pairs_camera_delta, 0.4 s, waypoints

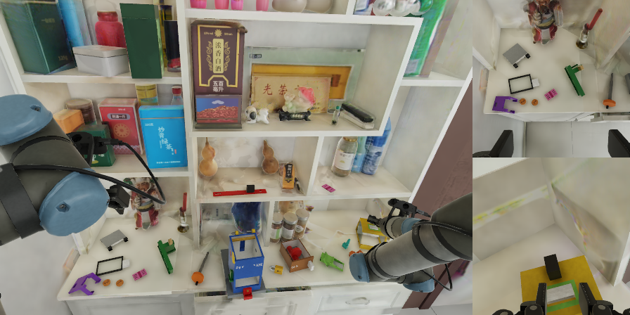R 562 260 992, 20 16 97, 90 36 -25, 34. L -307 122 578, -6 55 84, 100 -1 8, 87. Camera 817, 3 -87 -50

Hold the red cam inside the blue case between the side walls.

R: position x=-16 y=-2 z=+0 rotation rx=-0.6 ry=-1.6 rz=+2.9 grip=+1
